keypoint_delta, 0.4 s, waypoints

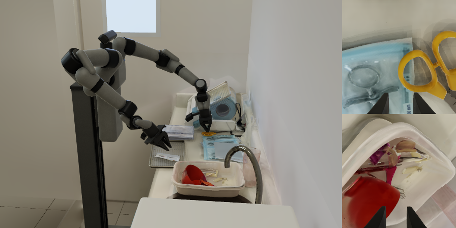R -13 676 1426, 65 76 5, 57 -53 62, 16. L 204 777 1876, 19 97 11, 10 -14 99, 18. Camera 829, 0 34 94, 100 0 0

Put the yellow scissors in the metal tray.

R501498500497503497503498503 L512535508479504498477503489
